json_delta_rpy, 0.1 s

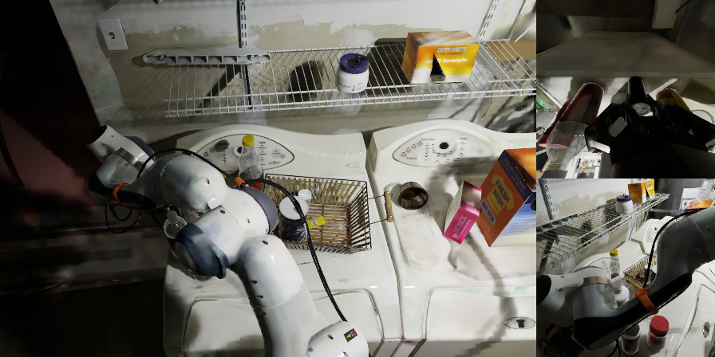R 577 343 58, -1 -41 -91, 100 -3 0, 41. Camera -237 114 1102, 65 -6 -76, -9 -100 1

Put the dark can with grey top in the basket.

{"arm": {"position": {"x": 0.0, "y": 5.9, "z": 19.6}, "rotation": {"roll": 0.0, "pitch": 0.2, "yaw": 1.8}, "grip": 0.01}}
